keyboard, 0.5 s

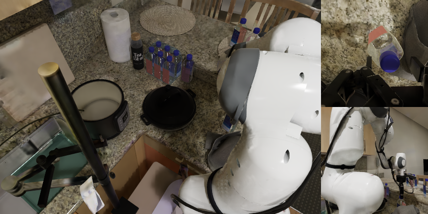R 340 753 596, -1 100 -3, 7 -3 -100, 62. Camera 934, 0 79 62, 100 0 0

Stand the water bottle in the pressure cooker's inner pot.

> f2 x54
